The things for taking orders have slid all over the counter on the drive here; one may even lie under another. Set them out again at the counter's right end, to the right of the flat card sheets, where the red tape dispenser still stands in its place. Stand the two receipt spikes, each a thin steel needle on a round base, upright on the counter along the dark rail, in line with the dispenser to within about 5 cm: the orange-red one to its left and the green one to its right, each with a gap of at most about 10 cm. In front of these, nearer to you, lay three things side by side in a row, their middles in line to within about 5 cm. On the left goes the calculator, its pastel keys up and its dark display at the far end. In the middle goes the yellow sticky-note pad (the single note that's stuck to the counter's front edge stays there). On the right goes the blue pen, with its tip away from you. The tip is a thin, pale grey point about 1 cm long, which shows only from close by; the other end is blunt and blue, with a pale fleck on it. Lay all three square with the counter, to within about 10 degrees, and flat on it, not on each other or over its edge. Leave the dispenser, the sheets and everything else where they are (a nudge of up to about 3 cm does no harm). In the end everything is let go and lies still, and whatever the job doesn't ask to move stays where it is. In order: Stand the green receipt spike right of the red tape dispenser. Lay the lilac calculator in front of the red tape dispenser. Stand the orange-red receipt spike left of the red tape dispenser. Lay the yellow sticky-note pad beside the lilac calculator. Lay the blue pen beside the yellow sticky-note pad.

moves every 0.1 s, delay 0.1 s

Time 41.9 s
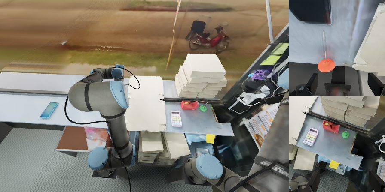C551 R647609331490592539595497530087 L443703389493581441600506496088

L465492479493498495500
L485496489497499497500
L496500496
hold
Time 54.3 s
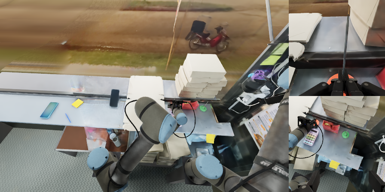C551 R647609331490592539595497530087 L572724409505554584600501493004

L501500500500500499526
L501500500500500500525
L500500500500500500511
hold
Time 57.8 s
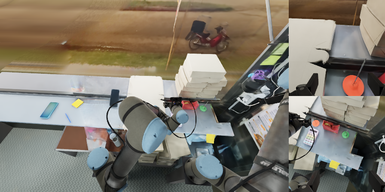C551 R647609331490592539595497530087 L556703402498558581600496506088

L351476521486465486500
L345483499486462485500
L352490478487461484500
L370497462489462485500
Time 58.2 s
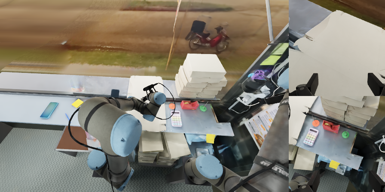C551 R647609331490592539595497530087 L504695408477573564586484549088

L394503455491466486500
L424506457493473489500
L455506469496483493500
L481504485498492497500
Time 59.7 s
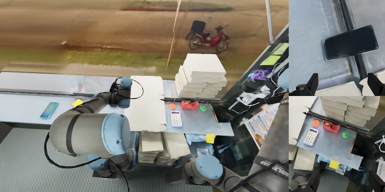C551 R647609331490592539595497530087 L446699407467590527524480595088

L380522547496458484500
L367524536497456483500
L360526521498456483500
L359528507499456484500
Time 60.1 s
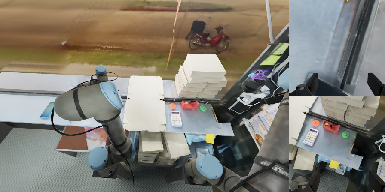C551 R647609331490592539595497530087 L402706422477597508469485594088

L366528493499459485500
L380526484499463487500
L399522478500469489500
L423518479500476491500
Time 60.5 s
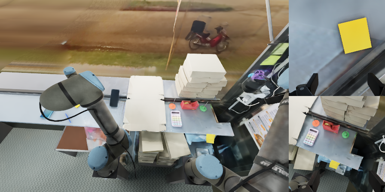C551 R647609331490592539595497530087 L355716420494600500426495567088

L452512484501485494500
L479506493500494497500
L495502498
hold
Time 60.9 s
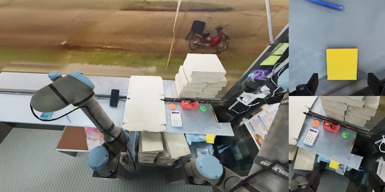C551 R647609331490592539595497530087 L339720415500600500415500553088

hold
hold
L500504500
L500507501
L500512501
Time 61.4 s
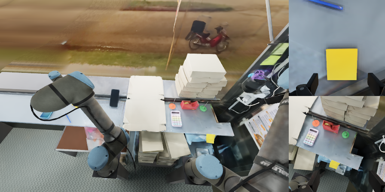C551 R647609331490592539595497530087 L339720415500600500415501553088

L501515500
L501517500
L501516500
L501516500500499501500
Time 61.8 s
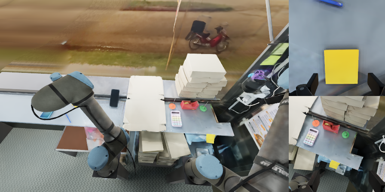C551 R647609331490592539595497530087 L339725415500600500415500553088

L501516500
L501516500
L500516500
L501515499
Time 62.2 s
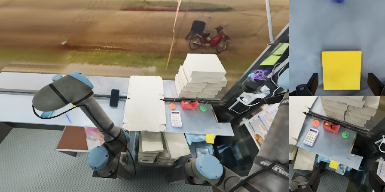C551 R647609331490592539595497530087 L339730416499600500415499552088

L501514499
L501511499
L500509500
L500506499
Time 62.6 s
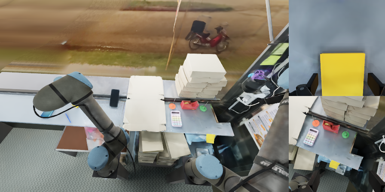C551 R647609331490592539595497530087 L339735416499600500415499552088

L501505499
L501503499
L501502499
hold
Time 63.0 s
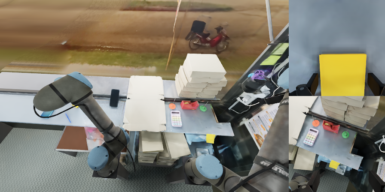C551 R647609331490592539595497530087 L339736416499600500415500552088

hold
L500500500500500500460
L500500500500500500460
L500500500500500500460
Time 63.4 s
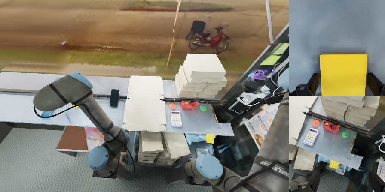C551 R647609331490592539595497530087 L339736415500600500415500552081

L501498499500500500460
L500498500500500500460
L500498500500500500460
hold
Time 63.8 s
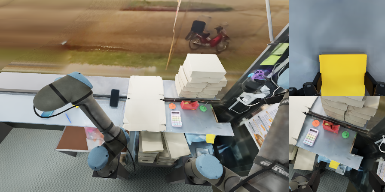C551 R647609331490592539595497530087 L339736415500600500415500552075

L499498501
L499498501
hold
L500496500
L500494500
L503481500500501500490
L505471499500503500490
L516458498500508500490
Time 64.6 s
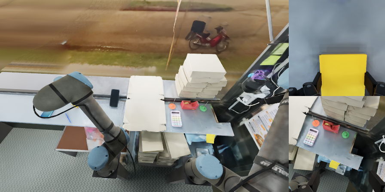C551 R647609331490592539595497530087 L340732415500600500415500553075

L526456496500513500490
L537454494500517500490
L540456492500519500490
L541457492500519500490
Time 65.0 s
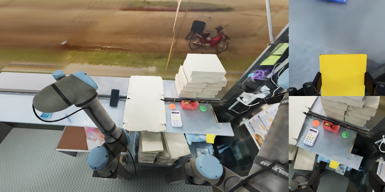C551 R647609331490592539595497530087 L349716414500600500425500566075

L540459492500519500490
L531469494500514500490
L523478496500511500490
L511491498500505500490
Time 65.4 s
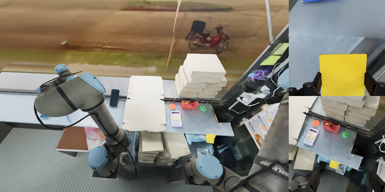C551 R647609331490592539595497530087 L362702411499600500440499580075

L505496499
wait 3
L505501502
L518501508500501500490
L539501518500503500490
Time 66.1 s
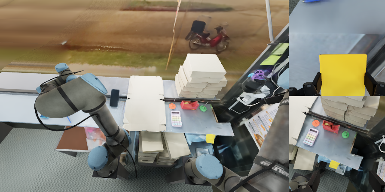C551 R647609331490592539595497530087 L365701412499600500443499582075

L561501526500505500490
L581501531500506500490
L599501531500507500490
L615501527500509500490
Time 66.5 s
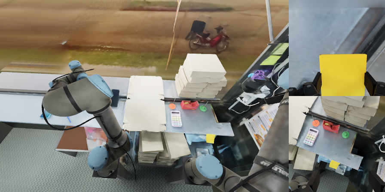C551 R647609331490592539595497530087 L387701421499600500448499585075

L628502520500510500490
L638502510500510500490
L645502499500510499490
L647501485500511499490
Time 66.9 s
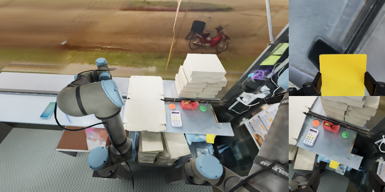C551 R647609331490592539595497530087 L433701428499600500459499591075

L646502471500511500490
L641502458500511500490
L632502448500511500490
L620501440499510500490
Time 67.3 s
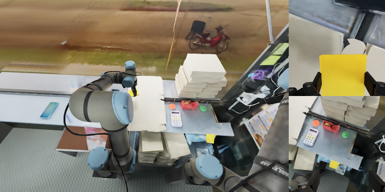C551 R647609331490592539595497530087 L485702417500600500471500596075

L606501435499509500490
L590502434500508500490
L574502438500508500490
L558502447500506500490
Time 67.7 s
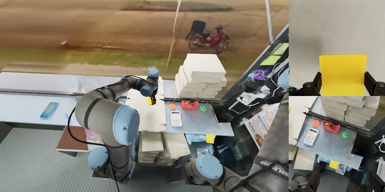C551 R647609331490592539595497530087 L523702394500600500483500598075

L541501459500504500490
L524501474
L510500488
L503500497
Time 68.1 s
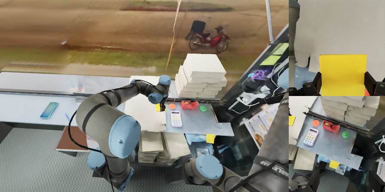C551 R647609331490592539595497530087 L537702381500600500487500599075

hold
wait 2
L509502501500502500490
L533507504500504500490
L567516505499506500490
